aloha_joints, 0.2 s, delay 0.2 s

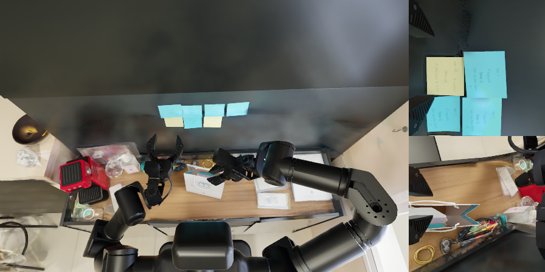R joints 33 -129 -45 -132 -108 34 15, 353 -41 272, 8 57 -82, 97 -25 -7, 29. L joints -14 34 -11 -152 62 51 56, 494 138 372, 99 -8 -8, -8 -100 -1, 85. Camera 39 -24 1255, 46 1 -89, -1 -100 -2
[-0.240, 0.586, -0.200, -2.648, 1.076, 0.898, 0.981, 0.78, 0.584, -2.245, -0.781, -2.298, -1.878, 0.590, 0.255, 0.27]

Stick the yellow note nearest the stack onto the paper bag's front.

[-0.311, 0.511, -0.303, -2.602, 1.008, 0.919, 1.065, 0.80, 0.584, -2.245, -0.781, -2.298, -1.878, 0.590, 0.255, 0.26]
